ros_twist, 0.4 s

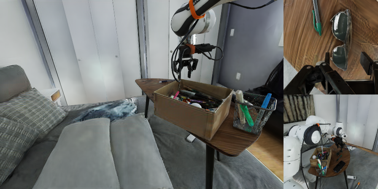R 668 19 77, 0 -1 -100, 14 99 -1, 56. Camera 43 467 332, 86 -27 -43, -32 -95 -6

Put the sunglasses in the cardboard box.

twist: {linear: {x: -0.014, y: 0.001, z: -0.118}, angular: {x: 0.00, y: -0.01, z: 0.01}}
gripper: {position: 0.056}
